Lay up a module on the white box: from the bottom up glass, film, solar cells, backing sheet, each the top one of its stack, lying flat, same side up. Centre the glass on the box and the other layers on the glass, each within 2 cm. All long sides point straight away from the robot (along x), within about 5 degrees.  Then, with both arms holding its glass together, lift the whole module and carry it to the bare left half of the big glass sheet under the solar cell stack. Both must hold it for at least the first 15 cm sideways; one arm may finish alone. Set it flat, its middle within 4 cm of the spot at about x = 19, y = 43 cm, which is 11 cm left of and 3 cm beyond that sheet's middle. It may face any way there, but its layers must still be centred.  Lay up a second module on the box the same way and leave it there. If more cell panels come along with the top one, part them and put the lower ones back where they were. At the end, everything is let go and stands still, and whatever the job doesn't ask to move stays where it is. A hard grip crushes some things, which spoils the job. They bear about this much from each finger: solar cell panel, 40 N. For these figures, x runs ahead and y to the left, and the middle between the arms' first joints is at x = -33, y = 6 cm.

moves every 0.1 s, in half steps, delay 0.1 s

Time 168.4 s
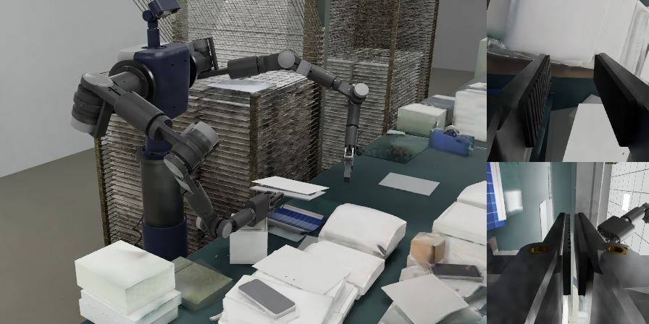C521 R534696683556503583501400504003e458625577 L597691708482571432482430431032e545592786

R510500526500504500500
R510498528
R510500528503502501500
R510500528502504499500
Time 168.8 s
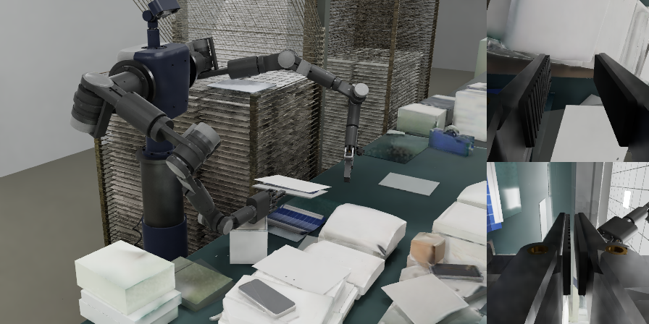C521 R536696688558503581501400503003e459626579 L597691708482571432482430431032e545592786

R506500523
R506500523
R510500526500502500500
R509500529502504499500
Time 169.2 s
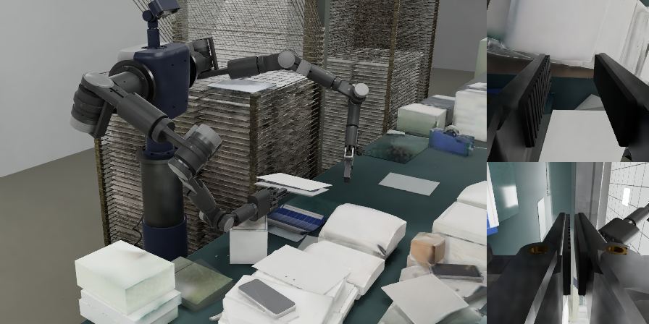C521 R538696693560503580501400503003e460629582 L597691708482571432482430431032e545592786

R509500529
R509502529501504502500
R508500523
R508498523
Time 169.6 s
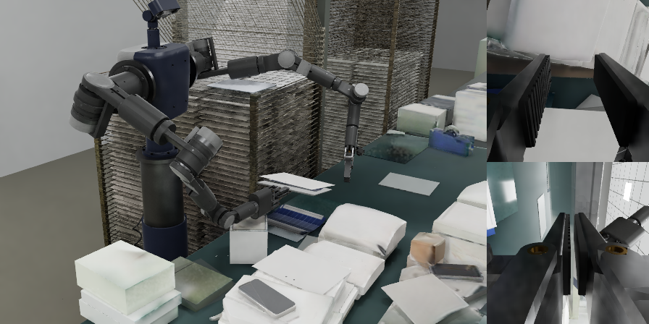C521 R540697698562503578501400503003e461632585 L597691708482571432482430431032e545592786

R510500526502502499500
R511500530
R509500531500504500500
R510498528
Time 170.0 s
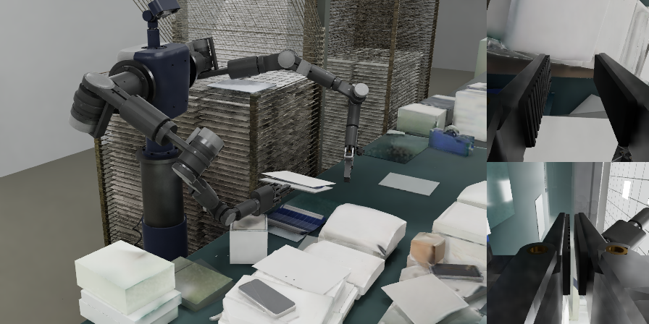C521 R542697703563503577501400503003e462634588 L597691708482571432482430431032e545592786

R508498521
R506500523502502499500
R510502526
R509500531502504499500
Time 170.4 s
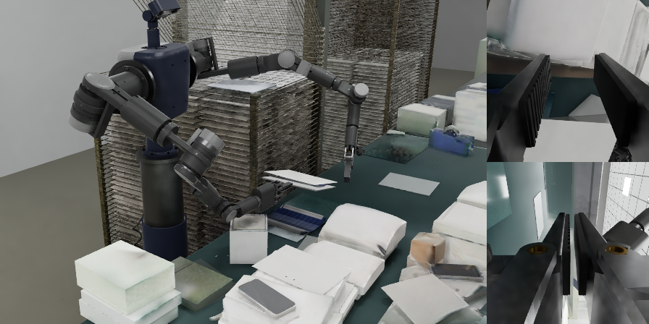C521 R544696707565502576501400502003e463636591 L597691708482571432482430431032e545592786

R511500530
R509500529503502501500
R506500523
R508500523500502500500
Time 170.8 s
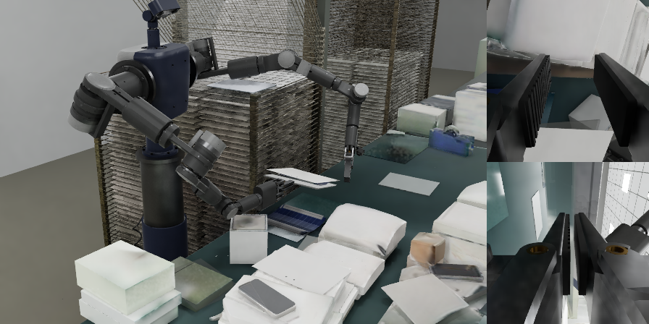C521 R546697713566501575500400501003e463639596 L597691708482571432482430431032e545592786

R510500526500504500500
R510500528
R509502531500502500500
R509502529500504500500
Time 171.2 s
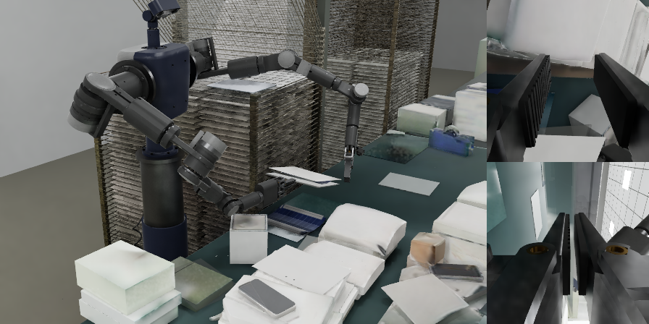C521 R548697718568501573500400502003e464641600 L597691708482571432482430431032e545592786

R506498523
R506502523
R509506524500502500500
R510506528
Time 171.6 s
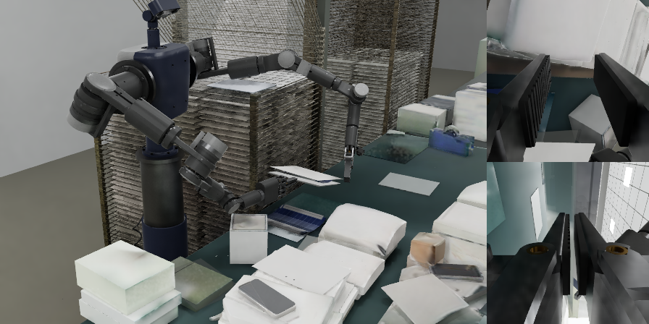C521 R550698723569501572501400502003e464643605 L597691708482571432482430431032e545592786

R509506529500502500500
R510504528498502501500
R510508528
R510510526499502503500e489524521
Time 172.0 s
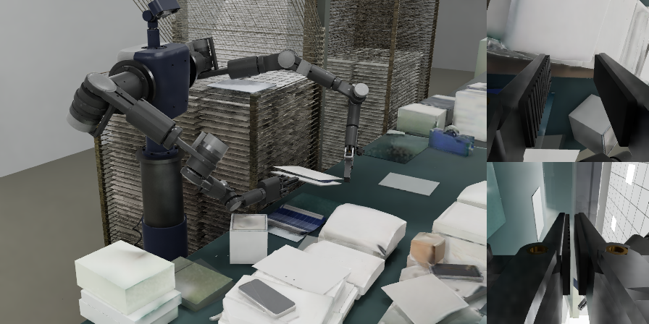C521 R553699728570502571501400502003e465645610 L597691708482571432482430431032e545592786

R510512526e486528520
R513510523501504502500
R510510522
R506512523499500503500
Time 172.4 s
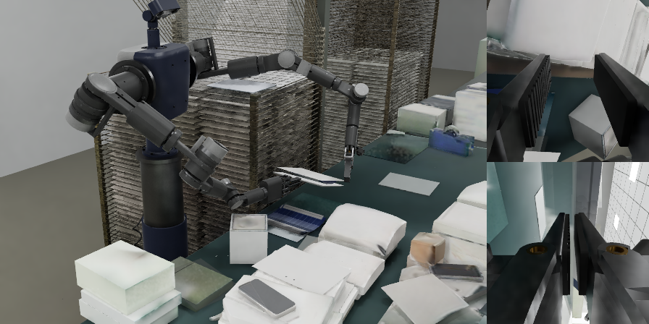C521 R555702732571504570502400504003e463649614 L597691708482571432482430431032e545592786

R508516523497500503500
R510516522497500503500e491518521
R508516523497500503500e489520521
R509516518497502503500
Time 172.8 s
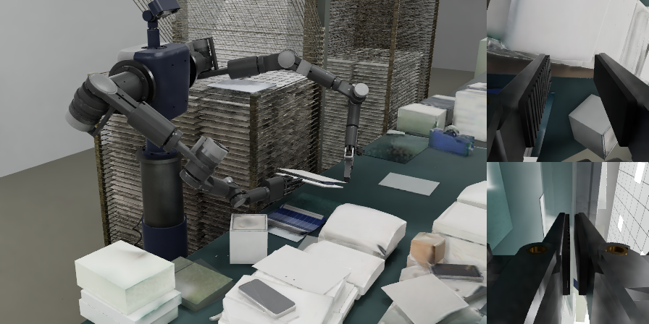C521 R557705737571507570504400506003e463651620 L597691708482571432482430431032e545592786

R509516518
R510518520497500503500
R508520521495500504500
R508518521497500503500e487518524
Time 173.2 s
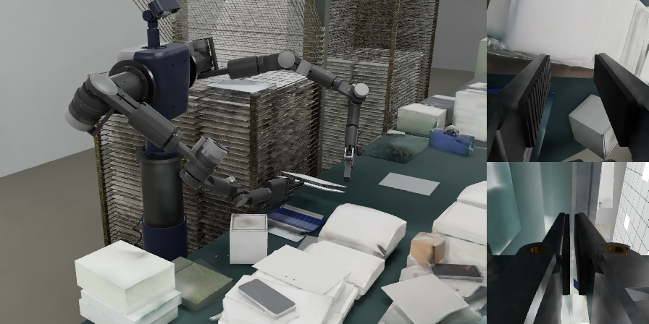C521 R559709740572511569506401509003e462653624 L597691708482571432482430431032e545592786

R510516520497500503500e485520523
R508520516498500505500
R509520518497500503500
R509522518494500502500
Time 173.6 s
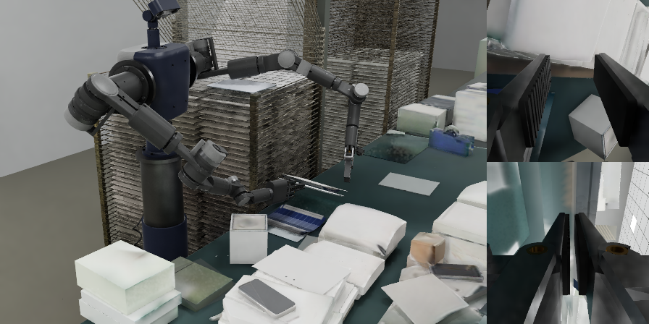C521 R561713743571514569509401511003e461655629 L597691708482571432482430431032e545592786

R506520521
R504516518497500503500e488514526
R503518514e486514520
R506518504500502504500
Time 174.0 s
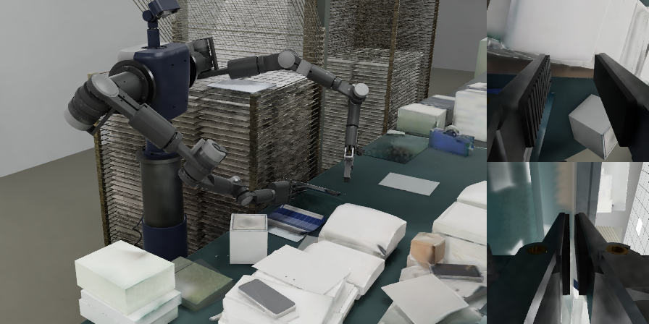C521 R563717746571518568510402516003e460656635 L597691708482571432482430431032e545592786

R502522506495500504500
R501518508
R501516508498500501500
R500510506
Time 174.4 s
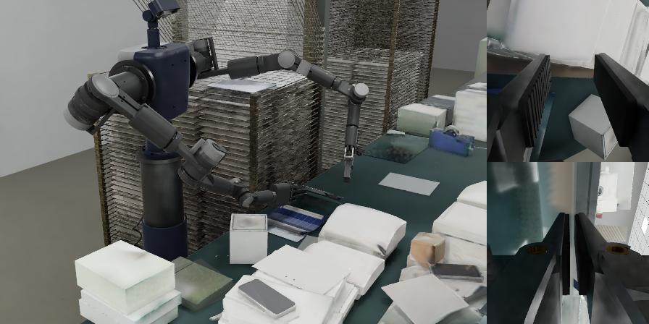C521 R564721747571520568513402516004e459657639 L597691708482571432482430431032e545592786

R500508504498500501500
R499512503e488512507
R499512503499500503500e488514509
R500516500
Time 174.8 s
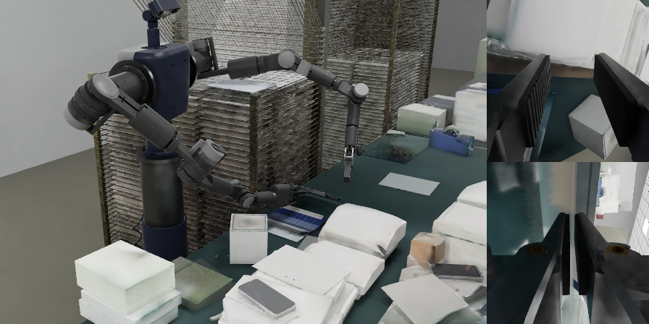C521 R564723748570521568513402517004e458658641 L597691708482571432482430431032e545592786

R500512500499500503500
R499512503
R499508503498500501500
R500510500
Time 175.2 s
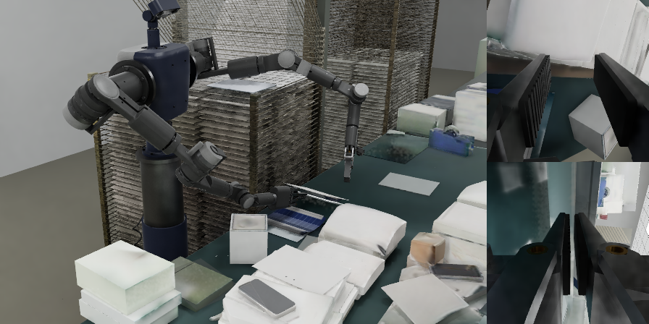C521 R564725748570523567514403519003e456659643 L597691708482571432482430431032e545592786

R501508502498500501500
R498508501
R498506501
R500506500499500503500
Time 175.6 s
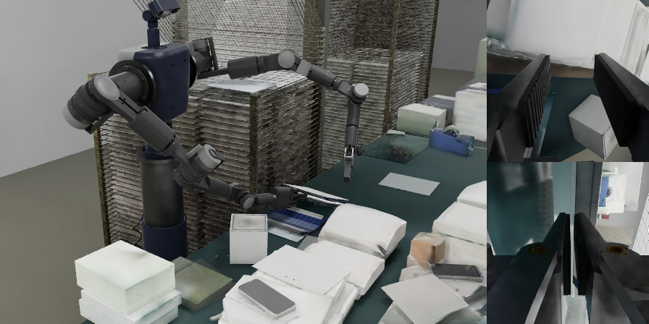C521 R564727748570524567514403520003e455661644 L597691708482571432482430431032e545592786

R500508500
R501504502
R501506502
R498506501499500503500
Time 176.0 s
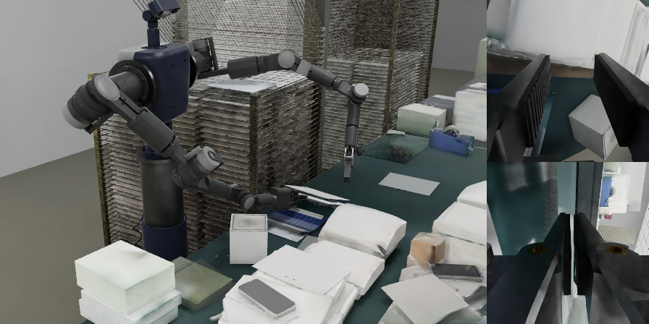C521 R564728748570525567515403521003e454662645 L597691708482571432482430431032e545592786

R500508500
R500506500
R500508500
R501506502
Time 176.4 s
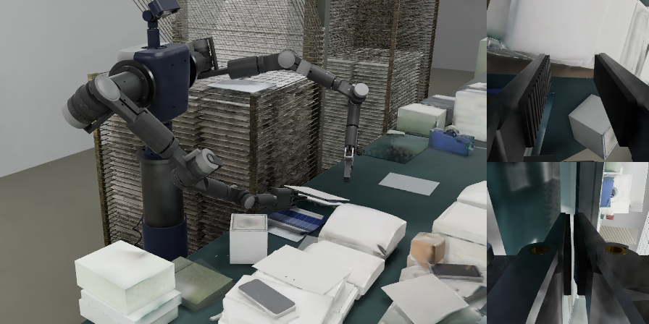C521 R564729748570527567516404521002e452663646 L597691708482571432482430431032e545592786

R501506502498500501500
R501506502
R501502502
hold
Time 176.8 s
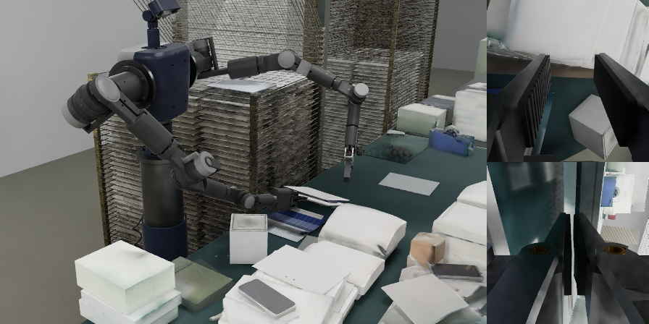C521 R564730748570528566517404523002e451664648 L597691708482571432482430431032e545592786

hold
R498502501500500500508
R500502500500500500508
R500500500500500500507
hold
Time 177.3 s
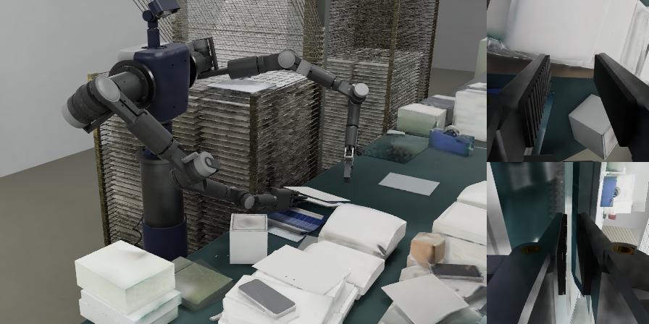C521 R564730748570528566517404523007e451664648 L597691708482571432482430431032e545592786

hold
hold
hold
R500508500494500507500
R497514499487500511500
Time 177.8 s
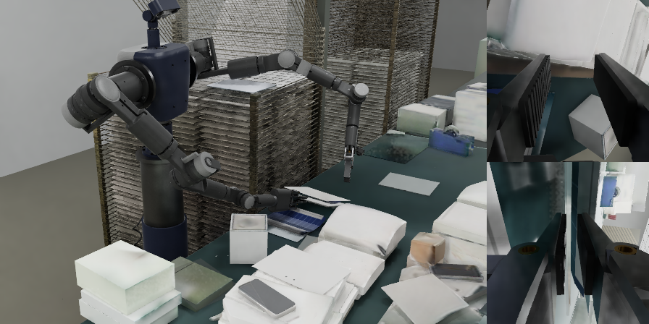C521 R564731748569529566518405524008e451664648 L597691708482571432482430431032e545592786

R499510496487500511500
R499510496488500513500
R500510496485500512500
R499508498483502513500
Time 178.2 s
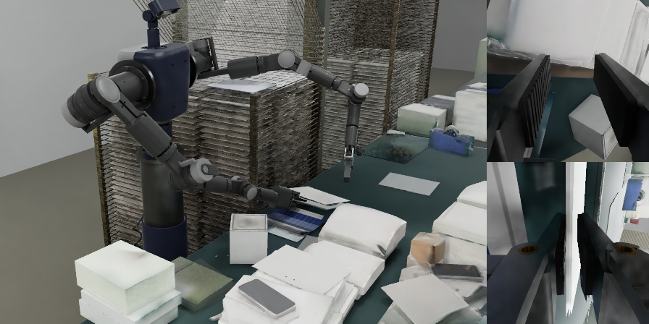C521 R563734748565543562526410534008e449665648 L597691708482571432482430431032e545592786

R497510497484502514500
R496510500484500514500e522480507
R494502496483500513500
R496494489482498509500
